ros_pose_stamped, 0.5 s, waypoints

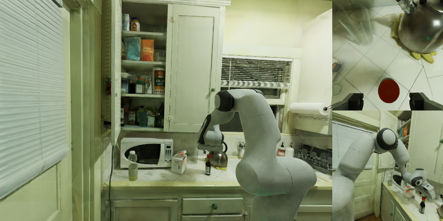R 600 -266 194, 30 -17 -94, -47 -88 1, 53. Camera -246 510 600, 91 -40 -6, -40 -92 4
pose: {position: {x: 0.5997, y: -0.2663, z: 0.1945}, orientation: {x: 0.955, y: -0.240, z: 0.169, w: 0.045}}
gripper: {position: 0.0531}

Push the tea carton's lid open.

pose: {position: {x: 0.6066, y: -0.1479, z: 0.2084}, orientation: {x: 0.956, y: -0.166, z: 0.195, w: 0.145}}
gripper: {position: 0.0466}
